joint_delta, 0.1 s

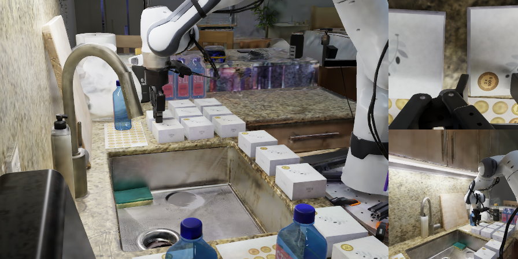R joints -31 29 -16 -104 10 131 -43, 451 -465 60, 0 0 -100, 15 99 0, 40. Camera 875 772 459, -39 -87 -32, -91 41 0

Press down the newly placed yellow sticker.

R503485497500495486503499
